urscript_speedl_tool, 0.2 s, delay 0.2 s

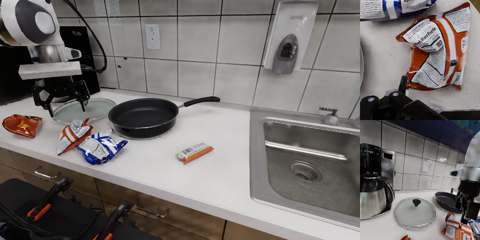R -375 262 535, 1 100 0, -89 0 -45, 88. Camera 361, 0 47 88, 100 0 0

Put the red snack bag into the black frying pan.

speedl(in_tool([0.007, 0.001, 0.026, 0.00, 0.00, 0.00]), a=5)
rq_move(0)
